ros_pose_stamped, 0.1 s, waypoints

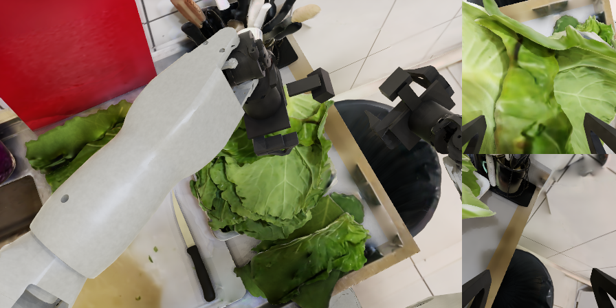R 442 -241 235, 79 3 -61, 32 -87 38, 89. L 460 -35 248, -19 -28 -94, -96 25 12, 89. Camera 206 157 1009, 30 -13 -95, -39 -92 0
right_pose: {position: {x: 0.4421, y: -0.2412, z: 0.2350}, orientation: {x: 0.866, y: 0.236, z: 0.430, w: 0.101}}
right_gripper: {position: 0.0891}
left_pose: {position: {x: 0.4598, y: -0.0353, z: 0.2476}, orientation: {x: 0.612, y: -0.772, z: 0.051, w: 0.164}}
left_gripper: {position: 0.0886}

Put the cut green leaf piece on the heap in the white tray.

right_pose: {position: {x: 0.4431, y: -0.2422, z: 0.2369}, orientation: {x: 0.866, y: 0.236, z: 0.430, w: 0.101}}
right_gripper: {position: 0.0890}
left_pose: {position: {x: 0.4704, y: 0.0105, z: 0.3189}, orientation: {x: 0.613, y: -0.771, z: 0.057, w: 0.164}}
left_gripper: {position: 0.0900}
